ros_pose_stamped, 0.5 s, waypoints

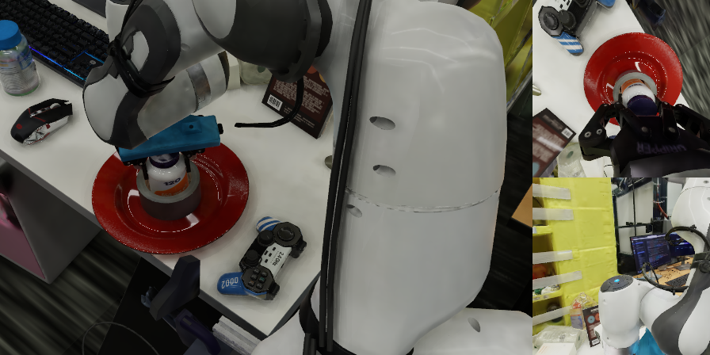R 247 484 72, 0 -1 -100, -73 68 -1, 63. Camera -229 -17 875, 53 35 -77, 56 -83 1
pose: {position: {x: 0.2468, y: 0.4842, z: 0.0716}, orientation: {x: -0.399, y: 0.917, z: -0.004, w: 0.000}}
gripper: {position: 0.0630}

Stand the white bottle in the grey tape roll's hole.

pose: {position: {x: 0.2468, y: 0.4842, z: 0.0716}, orientation: {x: -0.395, y: 0.919, z: 0.000, w: 0.000}}
gripper: {position: 0.0872}
